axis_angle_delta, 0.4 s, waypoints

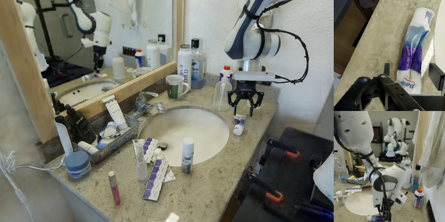R 349 -196 46, -17 27 -95, 87 49 -2, 60. Camera 127 571 511, 54 -66 -52, -78 -63 -1

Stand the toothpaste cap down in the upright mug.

position: 1.0 -0.7 -2.5; rotation: 0.12 -0.99 -0.07 1.3; gripper: 6.0
